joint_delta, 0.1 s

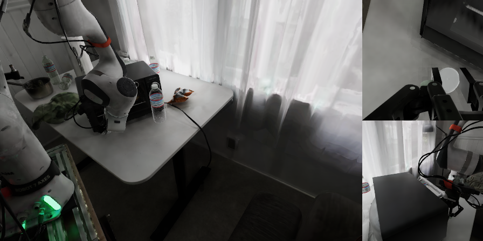R joints 6 11 15 -158 76 144 16, 262 210 44, -22 58 -79, 93 37 2, 27. Camera 149 -575 627, 42 66 -62, 81 -58 -7

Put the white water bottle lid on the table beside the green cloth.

R495482491487469477521474
